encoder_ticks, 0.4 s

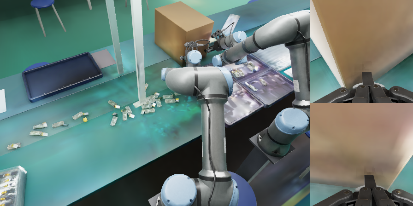R joints -96 -130 -103 8 101 -12, 751 -467 69, 71 12 -70, 17 -99 0, 0. L joints -121 -148 -69 0 89 0, 740 -295 73, 67 -42 -61, -53 -85 0, 0. Camera -161 495 956, 56 -33 -76, -50 -87 0
951,569,879,2134,3203,1911,0,674,362,1260,2044,3059,2051,0

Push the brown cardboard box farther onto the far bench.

952,565,891,2126,3202,1912,0,678,353,1279,2032,3056,2054,0
